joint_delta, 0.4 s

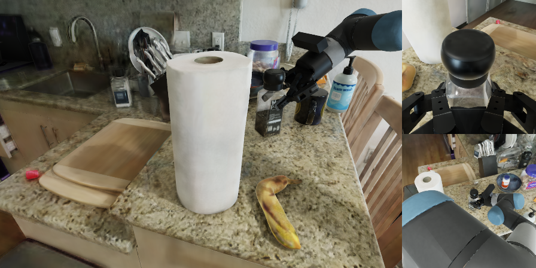R joints -196 -66 111 -123 -36 256, 593 173 125, 11 81 -58, 99 -14 -1, 51. Camera 156 602 384, 76 -38 -52, -46 -89 -2

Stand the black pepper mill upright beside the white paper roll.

R513494488528498487461
